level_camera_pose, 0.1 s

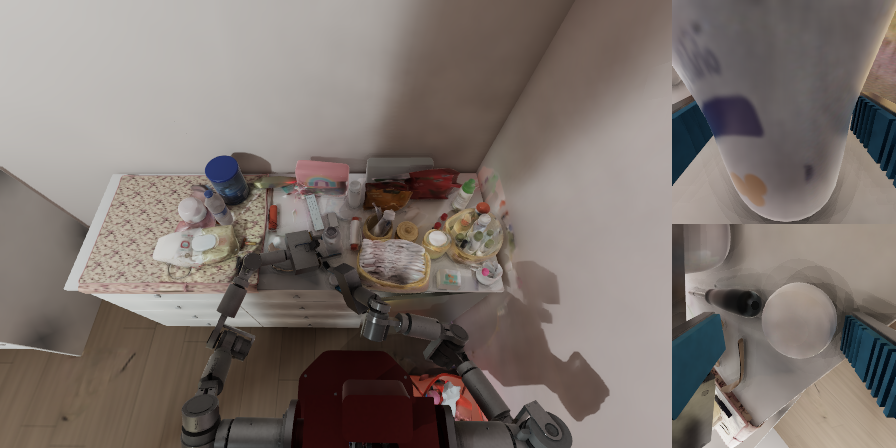R -27 1091 376, -43 74 51, 32 66 -68, 66. L -33 1073 496, 91 26 31, 32 0 -95, 74. Camera 1128, -2 88 48, 100 2 0
R493773344457574551532566432066 L492768374591526531532500405074

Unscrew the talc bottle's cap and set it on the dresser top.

R493772345458575551533565431067 L491768374591527531532500405074
